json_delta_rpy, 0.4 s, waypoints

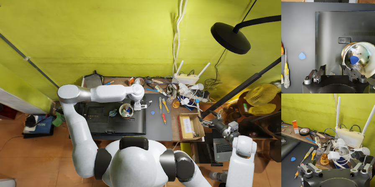R 301 -435 277, 75 33 -58, 41 -91 2, 90. L 381 1 143, 1 0 -100, -5 100 -1, 35. Camera 8 -16 1235, 41 -1 -91, 1 -100 1

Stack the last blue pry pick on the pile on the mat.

{"left": {"position": {"x": -4.9, "y": 76.3, "z": 3.6}, "rotation": {"roll": -0.1, "pitch": 0.5, "yaw": 9.1}}}
